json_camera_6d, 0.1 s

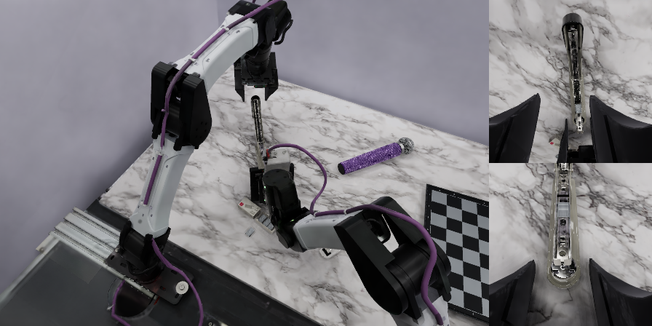R 64 46 861, -12 -55 83, 99 -12 6, 59. L 28 -185 846, -3 23 97, 100 -5 4, 55. Camera 726, -1 -61 -79
{"right": {"position": [0.064, 0.046, 0.861], "rotation": [-0.063, -0.830, -0.555, 0.991, -0.118, 0.064], "gripper": 0.059}, "left": {"position": [0.028, -0.185, 0.846], "rotation": [-0.056, -0.972, 0.228, 0.998, -0.048, 0.042], "gripper": 0.055}}

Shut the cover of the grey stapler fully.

{"right": {"position": [0.064, 0.046, 0.861], "rotation": [-0.063, -0.830, -0.555, 0.991, -0.118, 0.064], "gripper": 0.020}, "left": {"position": [0.028, -0.185, 0.846], "rotation": [-0.056, -0.972, 0.228, 0.998, -0.047, 0.043], "gripper": 0.056}}
